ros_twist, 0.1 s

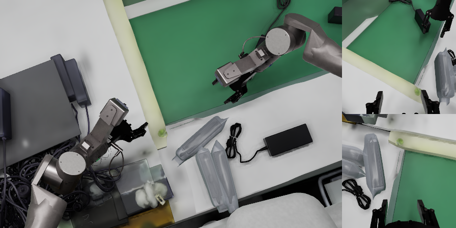R 410 -119 89, -10 56 -82, 98 19 1, 56. L 403 145 168, 39 -68 -62, -87 -50 0, 69. Camera 141 131 1255, 21 -7 -97, -33 -94 0

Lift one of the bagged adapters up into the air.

right_twist: {linear: {x: -0.201, y: 0.147, z: -0.062}, angular: {x: -0.22, y: -0.07, z: 0.41}}
right_gripper: {position: 0.056}
left_twist: {linear: {x: 0.000, y: 0.000, z: 0.000}, angular: {x: 0.00, y: 0.00, z: 0.00}}
left_gripper: {position: 0.070}
